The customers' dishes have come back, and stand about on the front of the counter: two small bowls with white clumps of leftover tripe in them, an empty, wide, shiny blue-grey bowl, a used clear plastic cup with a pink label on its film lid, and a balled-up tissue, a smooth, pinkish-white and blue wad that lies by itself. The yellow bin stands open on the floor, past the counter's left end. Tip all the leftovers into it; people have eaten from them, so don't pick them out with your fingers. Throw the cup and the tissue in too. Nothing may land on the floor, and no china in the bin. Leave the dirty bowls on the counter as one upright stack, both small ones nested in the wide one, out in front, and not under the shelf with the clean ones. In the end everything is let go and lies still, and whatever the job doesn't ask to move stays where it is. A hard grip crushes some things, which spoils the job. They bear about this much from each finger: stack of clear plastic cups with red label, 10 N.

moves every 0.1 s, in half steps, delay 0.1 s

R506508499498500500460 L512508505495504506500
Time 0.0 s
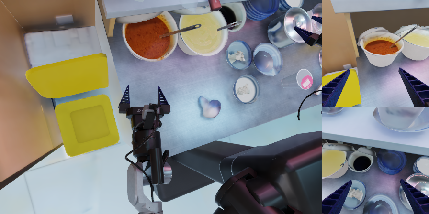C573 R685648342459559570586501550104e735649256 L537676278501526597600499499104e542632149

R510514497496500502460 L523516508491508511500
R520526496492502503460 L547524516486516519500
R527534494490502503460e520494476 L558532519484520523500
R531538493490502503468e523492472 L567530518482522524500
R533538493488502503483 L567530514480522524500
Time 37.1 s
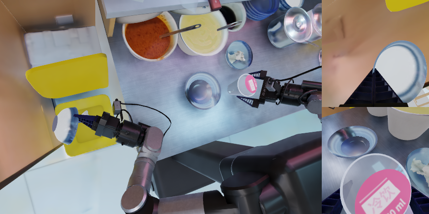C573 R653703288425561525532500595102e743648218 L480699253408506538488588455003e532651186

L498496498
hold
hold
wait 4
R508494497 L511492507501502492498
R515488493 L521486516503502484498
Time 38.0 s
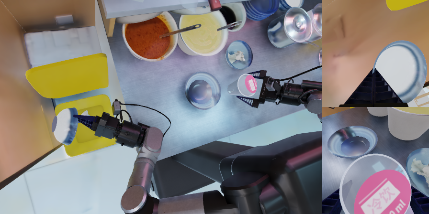C573 R653703287425561525531500595103e743648218 L480699253408506538488588455003e531650186

R527478492 L537474530507502472498
R535470491 L551468535509504465498
R539468492 L559462540512506461498e488474479
R539470492 L561466538508504459498e494482481
R539470492 L561468536508504459498
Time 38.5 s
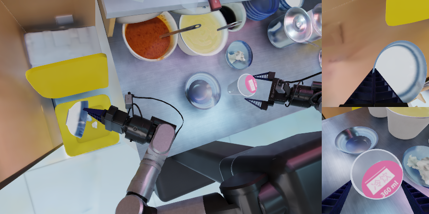C573 R660697285425561524531501595103e748640214 L490692259413529540511590459003e527643183

R539468490 L563466538510504461498
R537472495 L565470534508504461498
R534478499498502498500 L567468536508504461498
R531490507496502496500 L569470535508504461498e499504512
R529496513496500496500 L571472533508504461498e503510514
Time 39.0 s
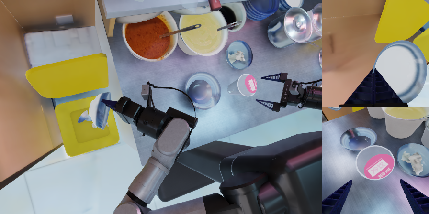C573 R669691283425562524531501595103e751632210 L505686266429556543542582462003e525639184

R529500517494500495500 L571478531506502460498
R528500521494500495500 L571476531506502462498
R528500521494500495500 L574480529504502462498
R528498519494502495500 L574484525504502462498
R529498517495502493500 L574488525503502464498e489486537
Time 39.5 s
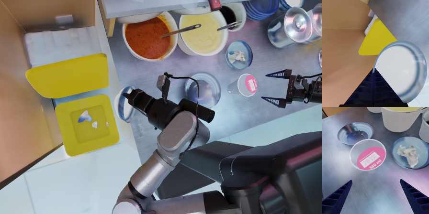C573 R676691287428566520531506595103e754629215 L525682272456578544570561463003e525642191

R529498515495502493500 L576490523503500464498e483476537
R529496515494502495500 L574492521501500466498
R529496513494502495500 L575496519499500466498
R531496513495502493500 L571500517499498468498e495490532
R531496511495502493500e499502508 L571502515499496468498e489480529
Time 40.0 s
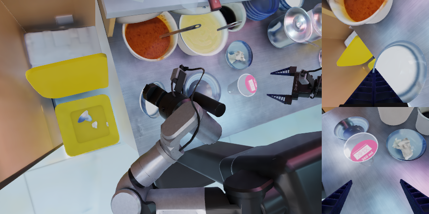C573 R682690289431570517532509594103e755626219 L542682276479588543585538464003e524642199

R531494511494504495500e498506504 L569506512497496470498
R529494513496504496500 L573508513495496467498
R529494511496504496500 L575510513495496469498e499494528
R529494511496504496500 L573510513495494471498e494484526
R531496509495504493500 L571512511494494473498
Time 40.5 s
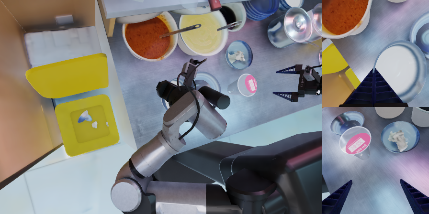C573 R690689291435574515535512593103e756626221 L560683279502592540594512467003e524641205

R533496507495506493500 L573514511495492471498
R531496509494506495500e500502502 L575514511495492471498e506506521
R531496507494506495500e500504502 L575514511494490473498e504500522
R529494511496506496500 L571514511494490475498
R529496511496506496500 L569514510496490478498
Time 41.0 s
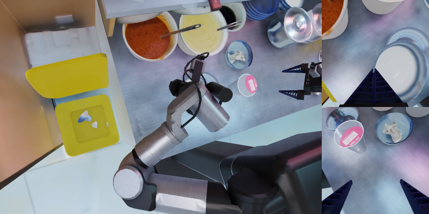C573 R697689293439578514539515591103e756624222 L578687281520591537596489475003e526642211

R525498508496504496500 L557512509496492482498
R520498506498504496500 L547510508497494486498e509506515
R516496505 L539508508497494488498e503500512
R514498503498504498500 L530506507499494492498
R512498503 L526504506499496492498
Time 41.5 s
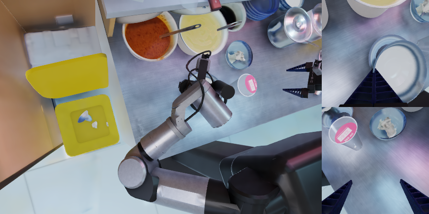C573 R702688294441580514543516589103e757623223 L590689283529589536595476483003e529646214

R508498503 L520502504499498494498
R506500503e498510500 L516502503499498494498
R506500503500502498500e498512500 L516502503
R506498505 L516502503499498494498
R504496502 L518502502499498494498
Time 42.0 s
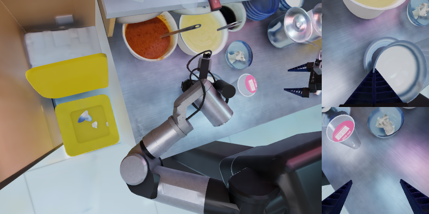C573 R704688295443581514544516588103e756623223 L593690284531588536595472485003e531648215

R504496502498500498500 L518502504498496496498
R504498502 L516502503498498496498
R504498502 L512500503e498496504
L508500501
L506500501
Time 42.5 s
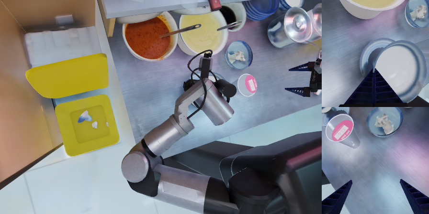C573 R705688295443581513544517588103e757623224 L596691284533587536594470487003e532649216

L506500501
L506500501
L504500500
L504500500
hold
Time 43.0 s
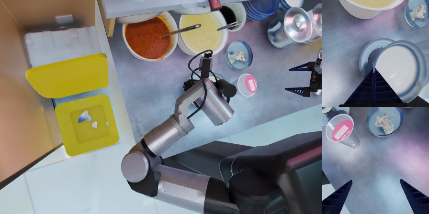C573 R705688295443581513544517588103e757623224 L596691284533587536594470487003e532649216

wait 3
L500508502
L499516506500498498498
L497532506
L498542502
L498542498
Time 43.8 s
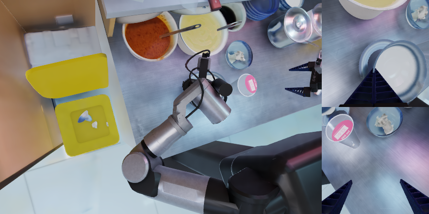C573 R705688295443581513544517588103e757623224 L596696285534587536594468487003e533650215

L498536498
L498528498
L498518498
L498514500
L498514500
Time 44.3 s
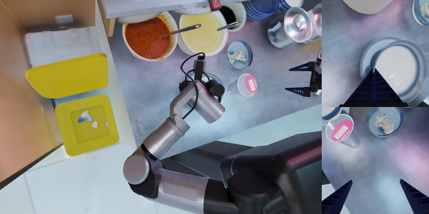C573 R705688295443581513544517588103e757623224 L596701285534587536594468487003e534652212

L500516498
L500516498
L498516498
L498516500
L500510500
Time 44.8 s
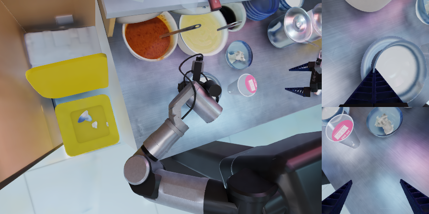C573 R705688295443581513544517588103e757623224 L596705285534587536594468487003e534653211

L500504498500500500514
L498502498502500500511
L498502498502500502507
hold
hold
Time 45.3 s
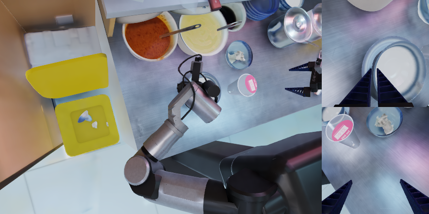C573 R705688295443581513544517588103e757623224 L596706285534587536594469488013e535654211

hold
hold
hold
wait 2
L495462493
L487422489498500500500
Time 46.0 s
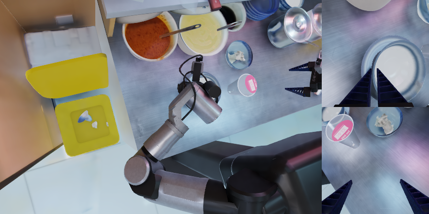C573 R705688295443581513544517588103e757623224 L596705285533587536594469488013e535653212

L512432519498498502500
L538466546493498505500
L535490535494498503500
L533498535496496504514
L545506538496496504514
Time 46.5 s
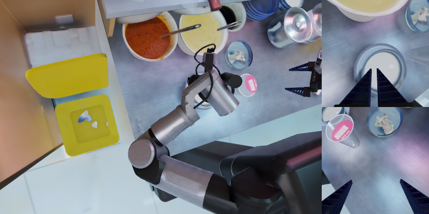C573 R705688295443581513544517588103e757623224 L602694289531589533595471490015e538651225

L554504545498496502508
L550504541500494502500e537490558
L554502541502494502500e537486554
L552502541
L554504541506494501500
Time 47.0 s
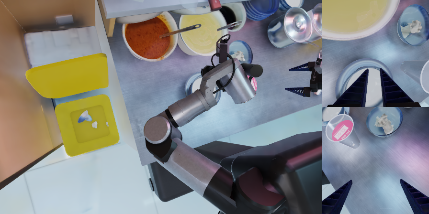C573 R705688295443581513544517588103e757623224 L617694300528589535596472493026e550650239

L554504545510492499500
L557504539508494499500
L548508543510492499500
L544510542514494497500
L537512534512494497500
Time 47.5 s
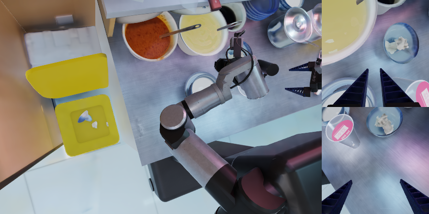C573 R705688295443581513544517588103e757623224 L630694310527585545596471496026e560651245

L530510527508494499500
L515508515
L508508517504498498500
L508508521506496499500e501494506
L511510515504496498500e501494506
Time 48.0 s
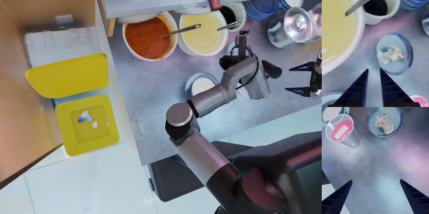C573 R705688295443581513544517588103e757623224 L636695316528581552595470496026e564653246

L504508516504498500500
L503508514504496500500
L507508513504496500500
L507508511504498498500
L505510513e499494506
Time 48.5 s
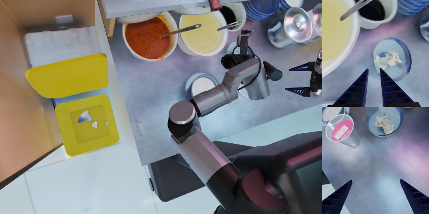C573 R705688295443581513544517588103e757623224 L639696319528577557595469496026e566652247

L501510508e495490508
L495506506
L494504503
L494504503
L496504504
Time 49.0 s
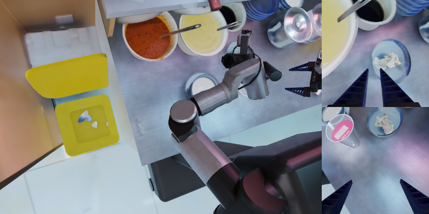C573 R705688295443581513544517588103e757623224 L640697320528577557595469496026e566651248

L496504504
L498502502
hold
hold
L502508504502498500500
L503516508
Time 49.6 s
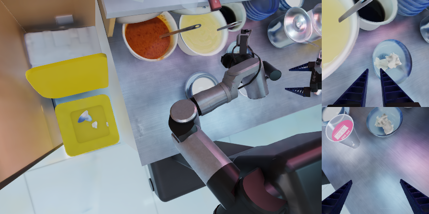C573 R705688295443581513544517588103e757623224 L639697321527577558595469497026e566651248

L509530511
L508538517
L510542519
L508542521
L508540521e515490511
